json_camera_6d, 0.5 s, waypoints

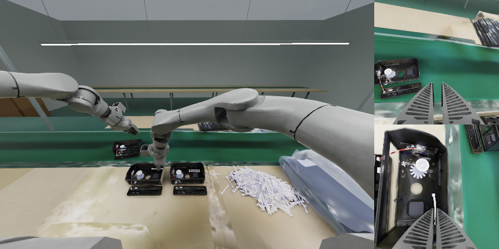R -178 277 680, -20 74 64, 0 -66 76, 4. L -332 54 699, 16 45 88, 98 -14 -10, 19. Base. Camera 595, 0 -89 -46
{"right": {"position": [-0.178, 0.277, 0.680], "rotation": [-0.980, -0.147, -0.132, -0.003, -0.655, 0.755], "gripper": 0.004}, "left": {"position": [-0.332, 0.054, 0.699], "rotation": [-0.079, -0.881, 0.467, 0.984, -0.143, -0.103], "gripper": 0.019}, "base": [0.000, 0.000, 0.000]}

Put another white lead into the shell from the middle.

{"right": {"position": [-0.181, 0.285, 0.687], "rotation": [-0.980, -0.146, -0.132, -0.004, -0.657, 0.754], "gripper": 0.000}, "left": {"position": [-0.332, 0.054, 0.699], "rotation": [-0.080, -0.880, 0.468, 0.984, -0.144, -0.102], "gripper": 0.020}, "base": [0.000, 0.000, 0.000]}
